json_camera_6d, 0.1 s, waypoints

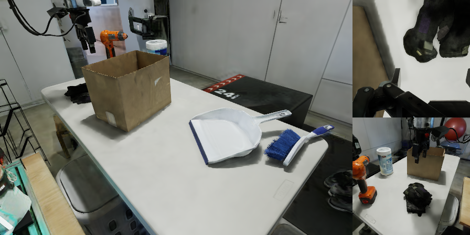R -376 -284 872, 4 85 52, -64 -37 67, 89. Camera 438, -3 -84 -54
{"arm": {"position": [-0.376, -0.284, 0.872], "rotation": [-0.765, 0.361, -0.533, -0.643, -0.373, 0.669], "gripper": 0.089}}

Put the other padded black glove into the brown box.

{"arm": {"position": [-0.455, -0.285, 0.915], "rotation": [-0.814, 0.336, -0.474, -0.580, -0.413, 0.702], "gripper": 0.089}}
